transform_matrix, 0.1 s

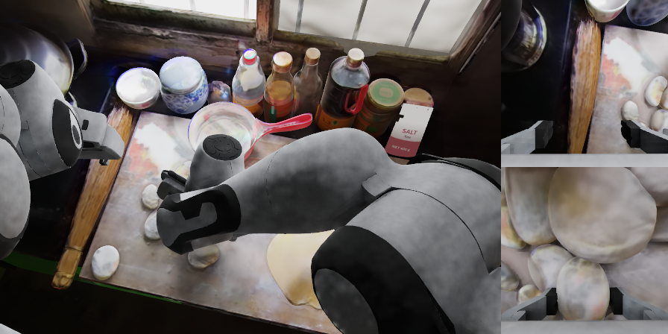R 350 205 23, -21 23 -95, -30 -94 -16, 53. L 401 455 132, 0 0 -100, 17 -99 0, 78. Camera 85 23 889, 44 9 -89, 20 -98 0
right matrix: 0.931 -0.303 -0.206 0.350 -0.254 -0.939 0.232 0.205 -0.264 -0.164 -0.951 0.023; gripper: 0.053
left matrix: 0.985 0.172 0.003 0.401 0.172 -0.985 -0.004 0.455 0.002 0.004 -1.000 0.132; gripper: 0.078

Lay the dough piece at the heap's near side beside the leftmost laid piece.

right matrix: 0.934 -0.293 -0.204 0.344 -0.247 -0.943 0.224 0.209 -0.258 -0.159 -0.953 0.051; gripper: 0.052
left matrix: 0.985 0.171 0.002 0.401 0.171 -0.985 -0.003 0.456 0.002 0.003 -1.000 0.132
